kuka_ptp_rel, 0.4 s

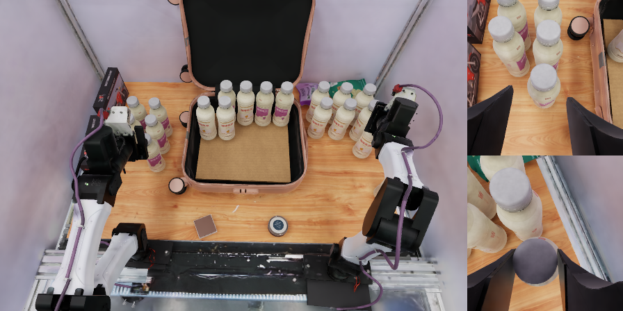R joints -17 88 61 -1 0 -1, 439 -434 184, 85 -25 -47, -28 -96 1, 40. L joints 3 38 44 -28 0 1, 264 322 247, 92 5 -39, 6 -100 -1, 57. Camera -189 -25 961, 51 6 -86, 10 -100 -2

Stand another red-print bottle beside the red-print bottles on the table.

R: PTP_REL {A1 -0.08, A2 -0.14, A3 -0.10, A4 0.53, A5 -0.11, A6 0.08}
R: GRIP(58.4)
L: GRIP(56.5)
